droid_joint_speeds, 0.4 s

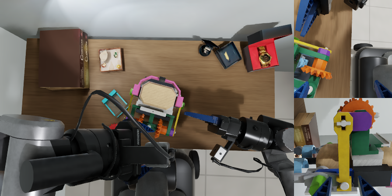R joints 8 -45 9 -102 -137 62 73, 284 -102 237, 27 96 0, -1 0 100, 31. L joints -59 52 -21 -141 101 87 80, 201 13 353, -6 -58 -81, -99 -5 10, 74. Camera 292 5 858, 6 4 -100, 1 -100 -4

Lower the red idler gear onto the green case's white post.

[0.03, -0.03, -0.04, 0.02, -0.04, 0.06, -0.02, 0.69, 0.00, 0.00, 0.00, 0.00, 0.00, 0.00, 0.00, 0.26]
